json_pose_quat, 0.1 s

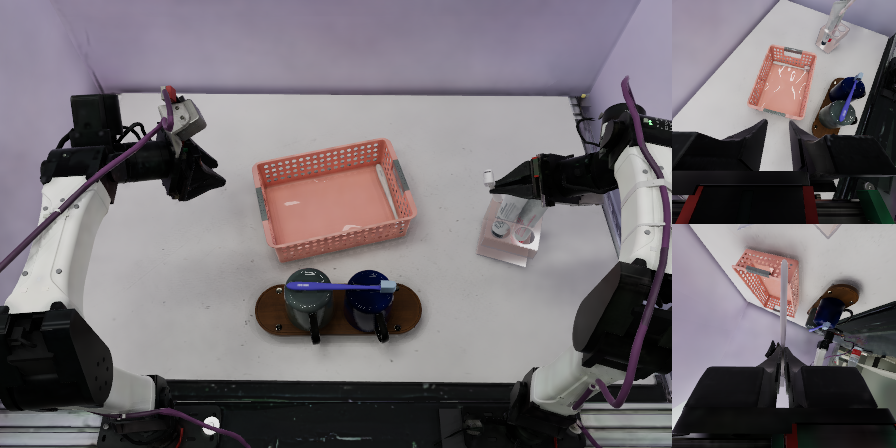R 321 -257 253, 30 60 -74, -91 -5 -40, 6. L 351 204 265, 43 -80 -41, -88 -47 0, 34. Camera -167 0 952, 52 1 -86, 0 -100 -1
{"right": {"position": [0.321, -0.257, 0.253], "rotation": [0.348, -0.719, 0.595, 0.083], "gripper": 0.006}, "left": {"position": [0.351, 0.204, 0.265], "rotation": [0.276, 0.722, -0.432, 0.466], "gripper": 0.034}}

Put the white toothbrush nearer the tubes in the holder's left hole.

{"right": {"position": [0.309, -0.274, 0.262], "rotation": [0.403, -0.607, 0.664, 0.166], "gripper": 0.000}, "left": {"position": [0.351, 0.203, 0.265], "rotation": [0.276, 0.722, -0.432, 0.465]}}
